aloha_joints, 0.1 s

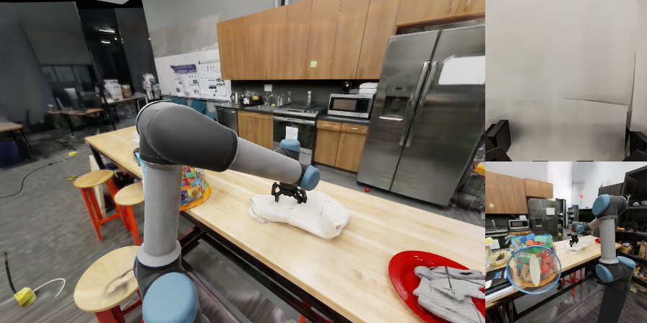R joints -203 -74 105 -121 -90 -24, 561 -98 26, 0 0 -100, 2 -100 0, 85. Camera -133 -303 588, 77 47 -43, 50 -87 -6
[-3.550, -1.291, 1.832, -2.113, -1.573, -0.427, 1.00]

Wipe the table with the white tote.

[-3.590, -1.298, 1.845, -2.115, -1.574, -0.463, 1.00]
